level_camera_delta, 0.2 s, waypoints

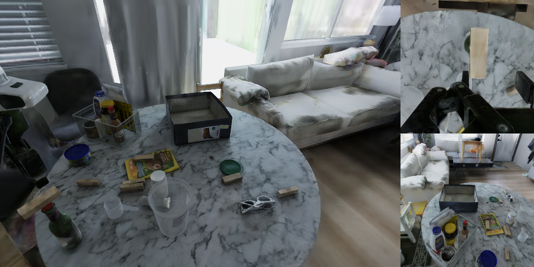R -352 327 290, 2 100 -3, -84 3 54, 60. Camera 567, 1 58 82, 100 -2 0

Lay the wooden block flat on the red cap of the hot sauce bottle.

R500500484502498501500
